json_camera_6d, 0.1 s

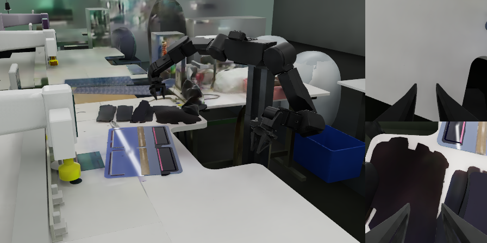R -148 -156 2420, 26 92 -29, -91 14 -38, 49. L 312 120 1571, -45 89 -6, -63 -27 73, 31. Base. Camera 794, 0 -94 -34
{"right": {"position": [-0.148, -0.156, 2.420], "rotation": [0.308, -0.366, -0.878, -0.914, 0.142, -0.379], "gripper": 0.049}, "left": {"position": [0.312, 0.120, 1.571], "rotation": [-0.636, -0.364, -0.681, -0.627, -0.271, 0.730], "gripper": 0.031}, "base": [0.000, 0.000, 0.000]}

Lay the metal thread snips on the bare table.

{"right": {"position": [-0.148, -0.155, 2.420], "rotation": [0.307, -0.367, -0.878, -0.914, 0.143, -0.380], "gripper": 0.050}, "left": {"position": [0.312, 0.120, 1.571], "rotation": [-0.635, -0.364, -0.681, -0.627, -0.272, 0.730], "gripper": 0.030}, "base": [0.009, -0.003, 0.008]}
